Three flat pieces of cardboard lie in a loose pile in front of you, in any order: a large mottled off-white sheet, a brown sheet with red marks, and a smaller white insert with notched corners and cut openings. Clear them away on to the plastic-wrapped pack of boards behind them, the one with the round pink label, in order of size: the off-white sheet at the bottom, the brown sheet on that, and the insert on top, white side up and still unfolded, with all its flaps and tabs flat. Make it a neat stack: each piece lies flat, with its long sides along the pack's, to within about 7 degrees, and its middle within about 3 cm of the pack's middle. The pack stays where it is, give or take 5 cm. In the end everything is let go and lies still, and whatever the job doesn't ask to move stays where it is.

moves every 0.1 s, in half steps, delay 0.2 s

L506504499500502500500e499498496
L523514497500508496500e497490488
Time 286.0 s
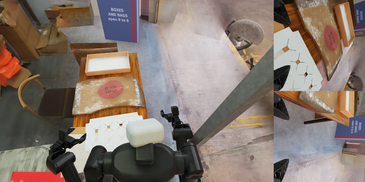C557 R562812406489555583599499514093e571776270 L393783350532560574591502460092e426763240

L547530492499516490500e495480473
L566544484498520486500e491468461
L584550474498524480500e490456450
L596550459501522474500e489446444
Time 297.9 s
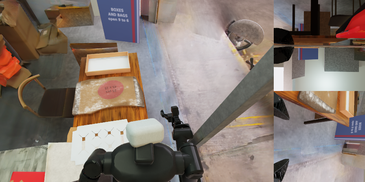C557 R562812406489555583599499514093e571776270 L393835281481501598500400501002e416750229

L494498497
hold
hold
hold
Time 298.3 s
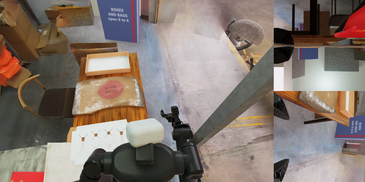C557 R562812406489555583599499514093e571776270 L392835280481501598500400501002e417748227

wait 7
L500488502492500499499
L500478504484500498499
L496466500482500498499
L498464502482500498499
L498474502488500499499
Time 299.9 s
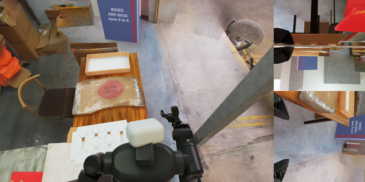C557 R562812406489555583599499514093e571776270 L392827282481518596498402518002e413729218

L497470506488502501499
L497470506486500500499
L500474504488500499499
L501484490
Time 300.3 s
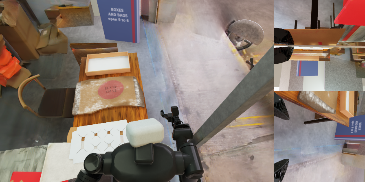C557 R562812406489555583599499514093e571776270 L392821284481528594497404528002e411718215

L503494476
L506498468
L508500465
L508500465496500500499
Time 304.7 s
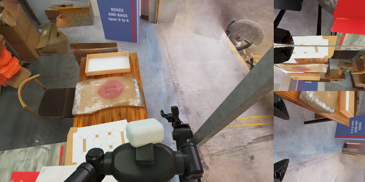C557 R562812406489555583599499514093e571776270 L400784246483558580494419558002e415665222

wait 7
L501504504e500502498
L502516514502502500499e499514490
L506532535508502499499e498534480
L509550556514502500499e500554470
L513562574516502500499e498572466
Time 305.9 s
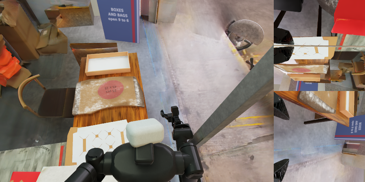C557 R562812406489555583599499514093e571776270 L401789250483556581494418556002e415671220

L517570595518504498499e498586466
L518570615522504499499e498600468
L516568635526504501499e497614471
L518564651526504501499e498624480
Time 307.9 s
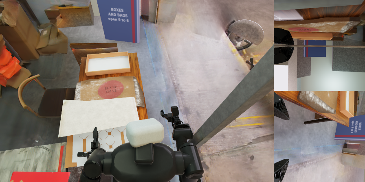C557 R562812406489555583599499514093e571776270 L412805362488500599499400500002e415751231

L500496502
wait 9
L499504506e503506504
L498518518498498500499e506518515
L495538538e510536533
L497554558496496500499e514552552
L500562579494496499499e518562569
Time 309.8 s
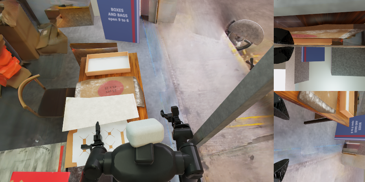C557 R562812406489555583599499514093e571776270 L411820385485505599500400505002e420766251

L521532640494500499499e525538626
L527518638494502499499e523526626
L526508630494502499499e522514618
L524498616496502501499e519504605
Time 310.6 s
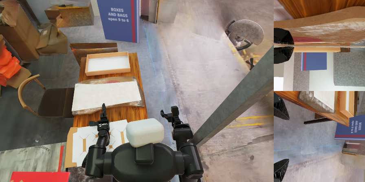C557 R562812406489555583599499514093e571776270 L418826432487512598501401512002e427775291

L504506500
L504506499
L502506498
L502506498
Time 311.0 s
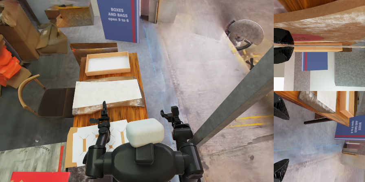C557 R562812406489555583599499514093e571776270 L419826434487512598501401512002e427775294

L502506498
L502504498
hold
hold
hold
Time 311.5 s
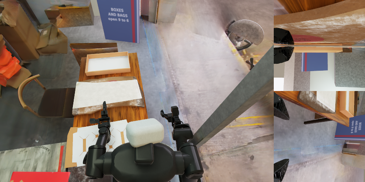C557 R562812406489555583599499514093e571776270 L419826434487512598501401513002e427775294

L500498502490500497529
L500498502480500496529
L496486503480500496523
L496486503481500494509
L496502500478500495500
L497516494474500497500
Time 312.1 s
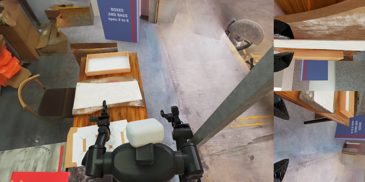C557 R562812406489555583599499514093e571776270 L420827434489531595496405530030e425774292

L497520492476498497500
L500504486490500499500
L503496478e482498482
L502502470e483498474
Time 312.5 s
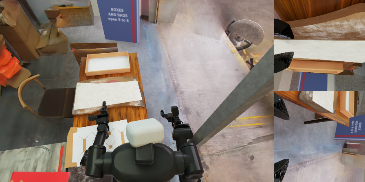C557 R562812406489555583599499514093e571776270 L420830432489542590495409542030e423774291

L503502474
L503500476
L501498478
L498498480
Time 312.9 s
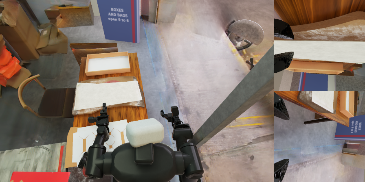C557 R562812406489555583599499514093e571776270 L420830427490543590495409542030e421774287

L497500490
L497490488504498502500
L498478486508498503500
L500478480510500501500
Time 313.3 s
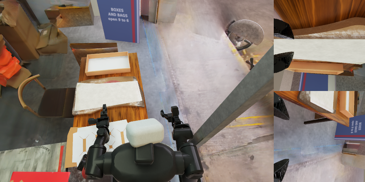C557 R562812406489555583599499514093e571776270 L420829424489541590495409541030e421774283

L500478480510500501500
L498478480508500501500
L498484486
L495492493
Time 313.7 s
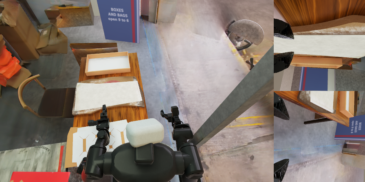C557 R562812406489555583599499514093e571776270 L421824420489535593496406535030e420774279

L496498500
L496498500
hold
hold
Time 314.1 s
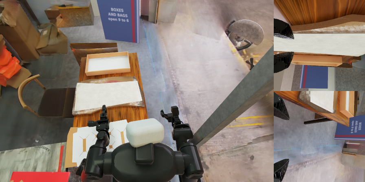C557 R562812406489555583599499514093e571776270 L421823419489535593496406534030e420774277

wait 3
L500500496502500500500e500500498
L502502486504500500500e496498487
L504506468506500501500e489494474
L508510449508502499500e483490462
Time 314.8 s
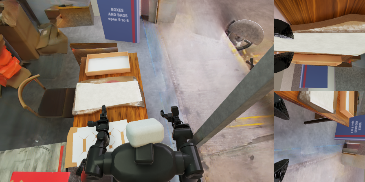C557 R562812406489555583599499514093e571776270 L420823418488533594496406533030e419773276

L513514429510502499500e476484449
L513514411512500499500e471478442
L519516396512502499500e468472436
L521516380510502499500e466464431
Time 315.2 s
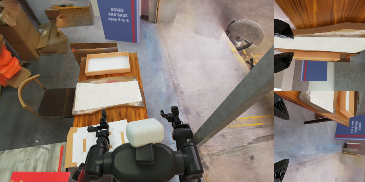C557 R562812406489555583599499514093e571776270 L421823406488524596496403524030e415770267

L517514365510502499500e464458429
L518508353508502499500e462450431
L515506343506500499500e462444435
L516500339504500499500e463440441
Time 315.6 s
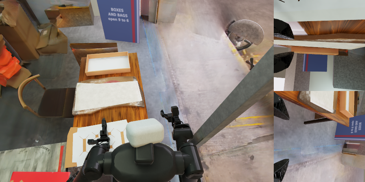C557 R562812406489555583599499514093e571776270 L423824380488514598496401514030e408762254

L514494336502500500500e464438447
L510486340500500500500e465436453
L509480348498500500500e468438462
L507474360498498502500e471442470
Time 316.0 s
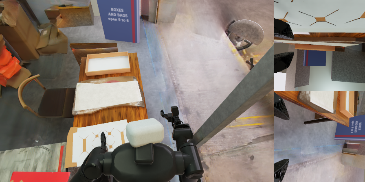C557 R562812406489555583599499514093e571776270 L425821349486510599496401509030e401750243

L505472374e475448477
L505472392496500501500e478454483
L503476412e483462488
L504480436e489472493
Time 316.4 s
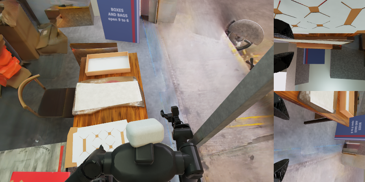C557 R562812406489555583599499514093e571776270 L425814321485510598498400510030e395739238

L503488462498500502500e493484495
L502496486e498494498
L502500496
hold
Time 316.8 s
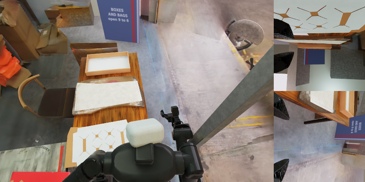C557 R562812406489555583599499514093e571776270 L425812315485511598499401511030e393735237

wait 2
L500506496e502502498
L497522488e511510495
L495540477502500502500e521522493
L494558467504500502500e533534490
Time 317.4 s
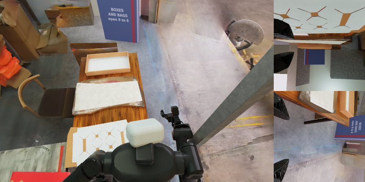C557 R562812406489555583599499514093e571776270 L425814313485510598499401510030e396737236

L497572461e541544491
L497578457502500502500e547548494
L499576456e553552496
L501574456502498502500e554550501
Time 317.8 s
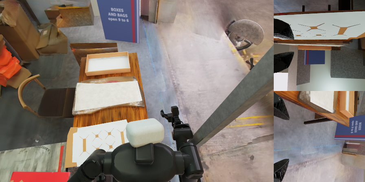C557 R562812406489555583599499514093e571776270 L425826306485508599499400508030e402743235

L505566460e552548504
L508554469500498498500e546540506
L507540477e534530506
L504524486e522520505
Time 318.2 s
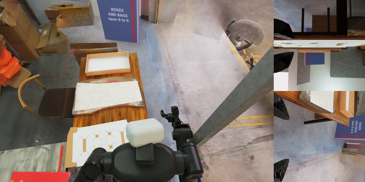C557 R562812406489555583599499514093e571776270 L426840297484507599499400507030e411752234

L500510496e510510503
hold
hold
hold
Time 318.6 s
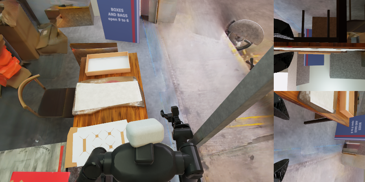C557 R562812406489555583599499514093e571776270 L426842296484508598499400508030e414755235

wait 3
L499498512506500501505
L497496522512500501505
L497496528512500501500
L498496520508500501500
L498498518
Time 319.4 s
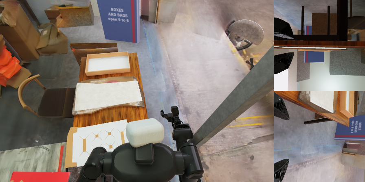C557 R562812406489555583599499514093e571776270 L426841300484502599500400501034e415756237

L498500518
L495500522e505498495
L495498522e505496493
L492498513
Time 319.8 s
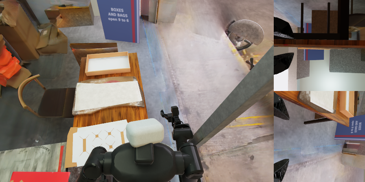C557 R562812406489555583599499514093e571776270 L426841303485500599500400500035e416757238

L497498512
L499500512
L497500512
L496498514
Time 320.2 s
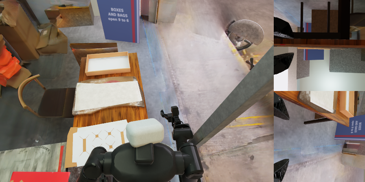C557 R562812406489555583599499514093e571776270 L425841306484500599499400500035e416757237

L496498514
L497498512
L499498510
L499498510
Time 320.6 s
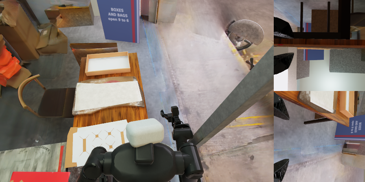C557 R562812406489555583599499514093e571776270 L424841308484500599499400500035e416757238

L499498512
L497498512
L497498510e505498495
L497500510e505498495
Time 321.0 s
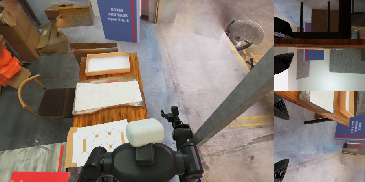C557 R562812406489555583599499514093e571776270 L424841310484500599500400500035e416757238

L495500505
L497502506
L499500508
L497500506
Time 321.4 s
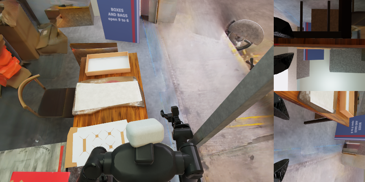C557 R562812406489555583599499514093e571776270 L424841311484500599500400500035e416758238

L498498504
hold
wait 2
L500500502500500502466
L500500502500500502466
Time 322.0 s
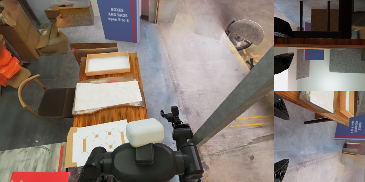C557 R562812406489555583599499514093e571776270 L424841312484500599500400500030e416758238

L500500500500500500475
L500500500500500500494
hold
hold
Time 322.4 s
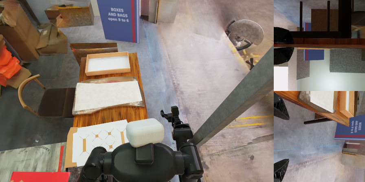C557 R562812406489555583599499514093e571776270 L424841312484500599500400500005e415757237

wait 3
L500488500
L500476500
L500468500
L500468500
L500468498
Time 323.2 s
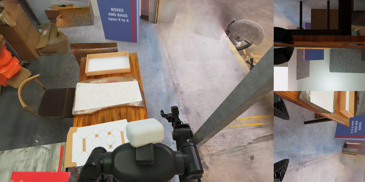C557 R562812406489555583599499514093e571776270 L424837312484500599500400500005e414755236

L500468498
L500472500
L500482500
L500492500
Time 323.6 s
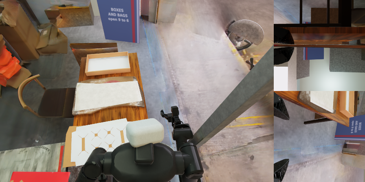C557 R562812406489555583599499514093e571776270 L424832312484500599500400500005e411751234

hold
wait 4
L500498514e496500503
L501490555500502500496e489502511
L503476607e479504520
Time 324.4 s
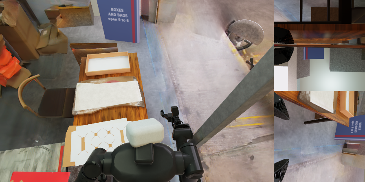C557 R562812406489555583599499514093e571776270 L424831312484500599501400500005e409750234

L502450647502502498496e474506529
L502428663504504499496e470504533
L501410659506502501496e470504535
L499406641e472504535
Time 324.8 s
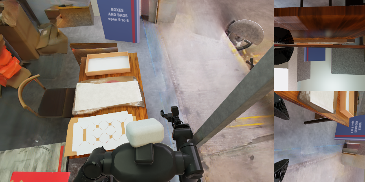C557 R562812406489555583599499514093e571776270 L425824337487503599500400503005e406751238

L502414611e476502527
L502440567e486500516
L501472526e493498505
L499494506
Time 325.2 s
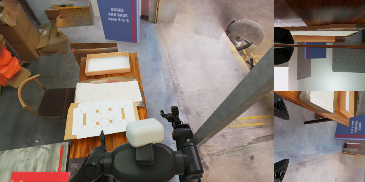C557 R562812406489555583599499514093e571776270 L424808360486500599501400500005e401751243

hold
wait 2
L499506508e499504506
L499518526e504516517
L498534550498502500496e512532532
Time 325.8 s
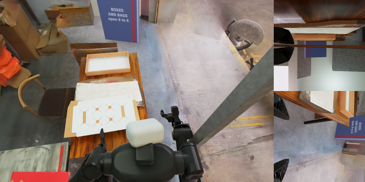C557 R562812406489555583599499514093e571776270 L424808361486500599501400500005e401752245

L495548574496502501496e520544547
L490556598496500501496e526554564
L491556620496498501496e532560583
L493550638494498501496e534558599
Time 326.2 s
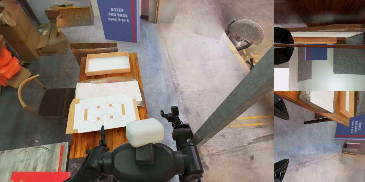C557 R562812406489555583599499514093e571776270 L423819377487504599501400504005e405761256

L496540651494500501496e537550609
L497528657496500500496e538540616
L497514655496500500496e538528620
L500502647494500499496e534516615
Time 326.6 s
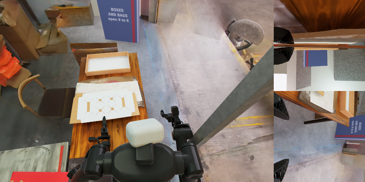C557 R562812406489555583599499514093e571776270 L422828406487509599502400510005e412769276

L502492633494500499496e531506605
L504486611e529500590
L506484583498500498496e522496567
L504490549e513496540
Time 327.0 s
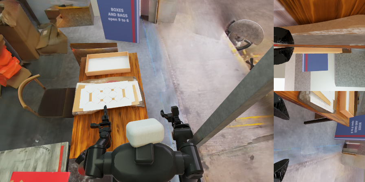C557 R562812406489555583599499514093e571776270 L422827428487512598501401513005e416771292

L505496521e506498517
L503502504
L504502500
hold
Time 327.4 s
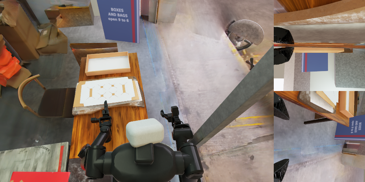C557 R562812406489555583599499514093e571776270 L422826435487513598501401514005e419771299

hold
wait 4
L502500502490500497526
L502498502482500496526
L498490502480500496521
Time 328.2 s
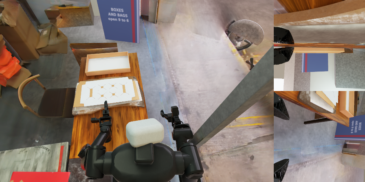C557 R562812406489555583599499514093e571776270 L422827435487517598499401517008e418770299

L496494500478500495508
L497508496476500495500
L497522490474500495500
L499524490478500497500
